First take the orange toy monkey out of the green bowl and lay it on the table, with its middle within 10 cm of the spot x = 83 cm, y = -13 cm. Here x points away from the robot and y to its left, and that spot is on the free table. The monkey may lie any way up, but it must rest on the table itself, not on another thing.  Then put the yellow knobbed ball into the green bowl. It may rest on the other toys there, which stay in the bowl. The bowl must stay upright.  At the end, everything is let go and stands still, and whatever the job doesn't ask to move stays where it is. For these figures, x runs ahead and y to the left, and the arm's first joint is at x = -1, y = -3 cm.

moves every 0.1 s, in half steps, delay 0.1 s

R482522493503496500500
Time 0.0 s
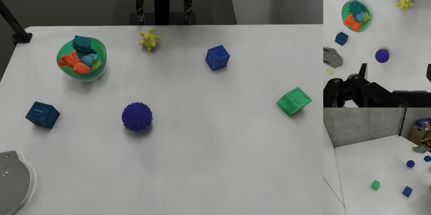C562 R493530379480594472594526521088e504449515

R463544485504492501500
R456550481504490501500
R445562475506488500500
R438566471506488500500
R431570469507486502500
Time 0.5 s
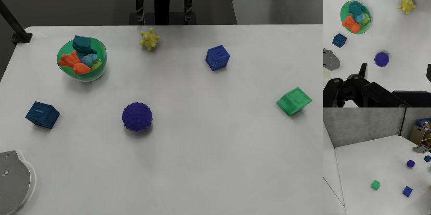C562 R488537377482595474594525525088e503447510

R444556474506488503500
R444558474506488503500
R442558472504486504500
R434564469506484503500
R442552472504488504500
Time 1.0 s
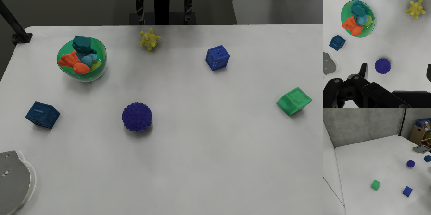C562 R479549374484596476592523532088e501443498

R440554469506488503494
R437556466506486503494
R430562462506484503500
R440550467504488504500
R437554464506488503500
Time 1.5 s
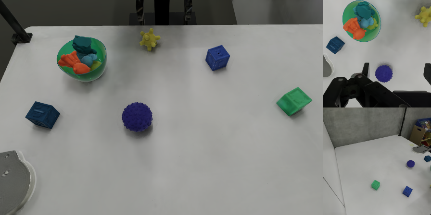C562 R470561371486597478590522539081e498441485

R437556461506486503500
R430564459506486503500
R443552464504488501500
R444556462504488501500
R441560459504488501500
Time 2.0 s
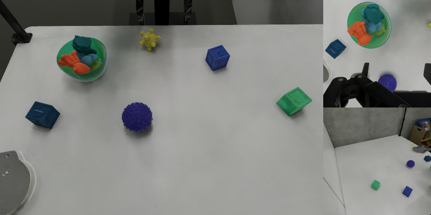C562 R461571367486597481587521545081e496441470

R434566458506486503500
R444554462506488503500
R443558461506488503500
R438560459504488501500
R430568459504486501500
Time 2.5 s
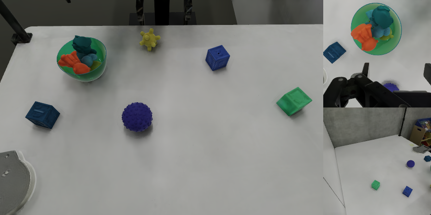C562 R453582363487598484583519552081e494444454

R438556465504488501500
R440560464504488501494
R441562459504488501494
R438566457504486501500
R447556460504488501500
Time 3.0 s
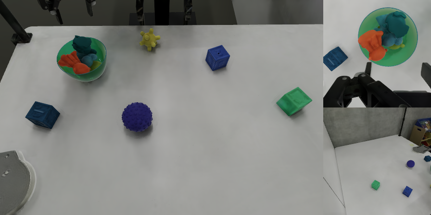C562 R443593360488598487580517558075e491450441

R450554462503490500500
R457546464500490500500
R461540465500492500500
R465534470500492500500
R469528471500494500500
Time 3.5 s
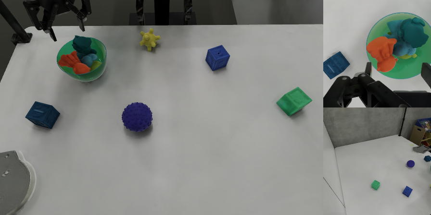C562 R435602357488599490576516563075e486457432

R475522474499494499500
R479518476
R481516477
R479514478499496499500
R481514480
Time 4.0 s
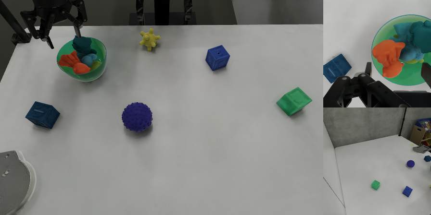C562 R432607355488599491575515565075e483461428

R485512481
R489508483
R492504486
R493500484
R495500486
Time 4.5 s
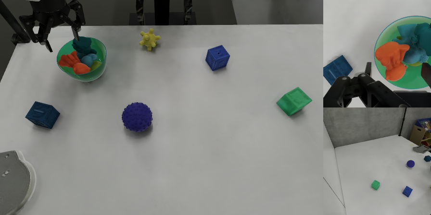C562 R431608354488599491575515565075e482462426

R493500487
R493500490
R494500494
hold
hold
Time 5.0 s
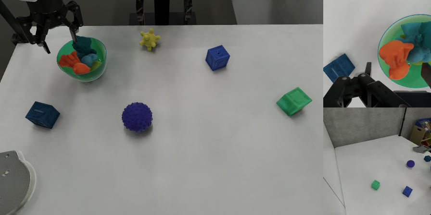C562 R429608353489599490574515565075e481463426

hold
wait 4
R499526501
R499546501
R496560499
R493554496
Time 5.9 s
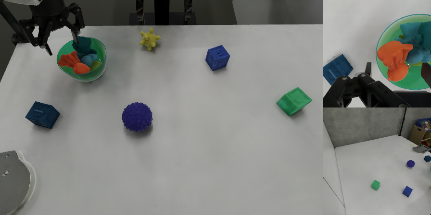C562 R430611353490599491574514565075e480464425

R489548491
R489540489
R489532489
R492528489
R492524489
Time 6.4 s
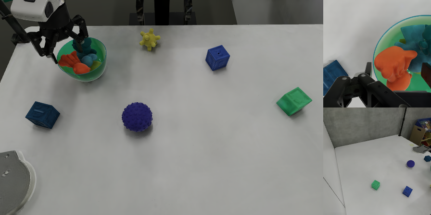C562 R429619353490599491574513565075e478470421

R493522490
R493522490
R492522491
R492516491
R493510493
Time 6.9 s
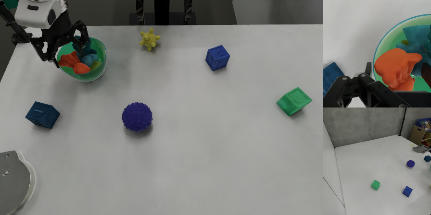C562 R429623353490599491574513565075e477472419

R494504491
R496502493
R496500493
R496500496
R497502497
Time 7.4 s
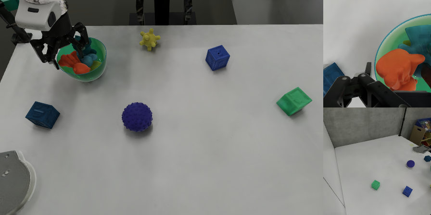C562 R429624352489599491574514565075e476473418

hold
hold
hold
hold
hold
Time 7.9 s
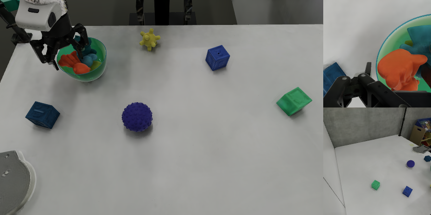C562 R428624352489599490574515565075e476474418

hold
R500498500500500500460
R500498500500500500460
R500498500500500500460
R500498500500500500460
R501500501500500500460
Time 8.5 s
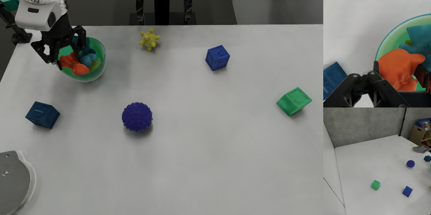C562 R428624351489599489574515565056e476474418

R501500501500500500460
R501500501500500500460
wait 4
R501474504
R503450506
R506414506
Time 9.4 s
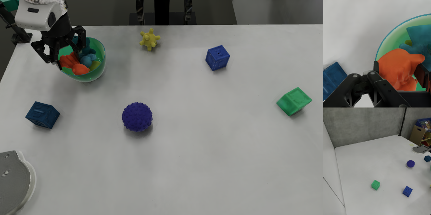C562 R428624351489599489574516565056e476473419

R507384510
R524376493
R540380475506500500490
R538416482508500500490
R528452495507502502490
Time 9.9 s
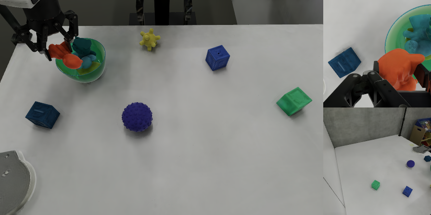C562 R430607346489598486573517566056e480465425

R511480509507504502490
R498494518507504502490
R495496521507506502490
R497496517507504502490
R500494511507504502490
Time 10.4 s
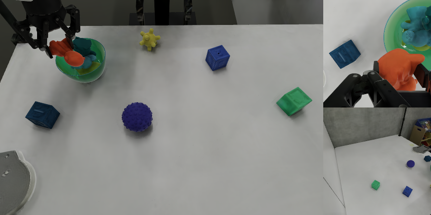C562 R432604345489599488573516566056e482462426

R503492506
R504492501
R503492497
R500494500
R499498501
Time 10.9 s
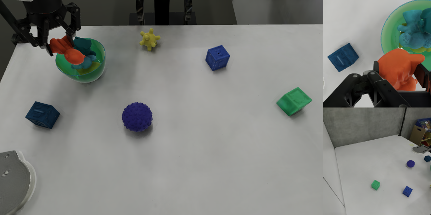C562 R433603346489599490574515566056e484462426

hold
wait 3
R517506475
R533510451
R538510441
R544516424496500499490
